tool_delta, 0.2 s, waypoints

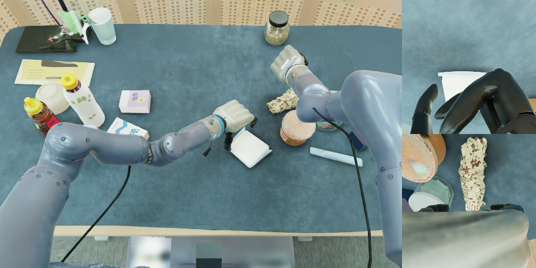R 253 765 550, 39 92 2, -48 19 85, 64, tips -16 84 130, -24 138 143, -35 75 101, -46 77 80, -64 76 77. L 92 841 406, 24 94 -23, 69 0 72, 90, tips 5 71 142, 14 151 145, 28 73 101, 37 82 77, 52 86 66. Camera 872, -2 90 44, 100 2 0

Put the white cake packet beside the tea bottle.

R500500500500499500506t500502499i500499500 L501499512500500499506t500501499i500499500m500500500
